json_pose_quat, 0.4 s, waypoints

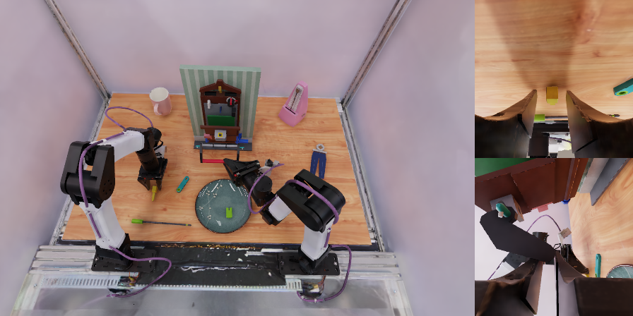R 320 -27 129, 87 49 -7, -9 2 -100, 13. L 270 256 17, -12 -1 -99, -3 -100 1, 39. Camera -120 -49 917, 50 -1 -86, 1 -100 2
{"right": {"position": [0.320, -0.027, 0.129], "rotation": [0.598, -0.620, 0.387, -0.329], "gripper": 0.013}, "left": {"position": [0.270, 0.256, 0.017], "rotation": [0.004, 0.998, -0.014, -0.062], "gripper": 0.039}}

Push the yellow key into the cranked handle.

{"right": {"gripper": 0.000}, "left": {"position": [0.270, 0.257, 0.015], "rotation": [0.004, 0.998, -0.013, -0.064], "gripper": 0.034}}
